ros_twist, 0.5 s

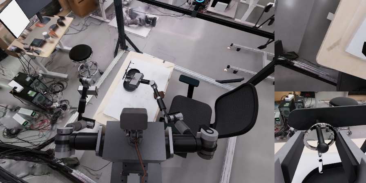R 680 115 179, 40 85 -35, 91 -43 1, 29. L 466 428 174, -2 2 -100, 1 -100 -2, 82. Camera -142 -20 1408, 48 2 -88, 2 -100 -1

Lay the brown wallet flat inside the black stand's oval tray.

right_twist: {linear: {x: 0.000, y: 0.000, z: 0.000}, angular: {x: 0.00, y: 0.00, z: 0.00}}
right_gripper: {position: 0.044}
left_twist: {linear: {x: 0.000, y: 0.000, z: 0.000}, angular: {x: 0.00, y: 0.00, z: 0.00}}
left_gripper: {position: 0.082}
